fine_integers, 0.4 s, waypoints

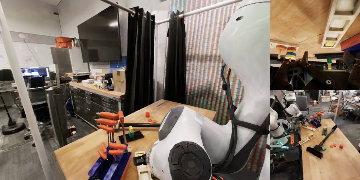R 371 142 75, 55 -45 -71, 62 79 -2, 76. Camera 140 457 474, 68 -69 -24, -71 -70 -2
37058,14242,7533,7666,22596,-3469,7599

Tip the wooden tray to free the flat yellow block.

37895,16625,5511,7790,22641,-3216,7595
